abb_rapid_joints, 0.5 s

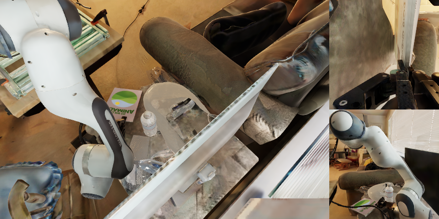R joints -4 76 -20 -76 50 80 -82, 443 -1 72, -53 76 -37, -23 29 93, 5. Camera 797 -120 814, -30 34 -89, 75 67 0
MoveAbsJ [-4.5,76.2,-19.7,-76.4,49.9,79.7,-81.8], vmax, fine, tool0;
g_MoveTo 4.9;

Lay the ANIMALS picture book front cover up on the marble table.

MoveAbsJ [-3.5,76.1,-19.1,-78.2,52.4,89.2,-83.3], vmax, fine, tool0;
g_MoveTo 0.0;
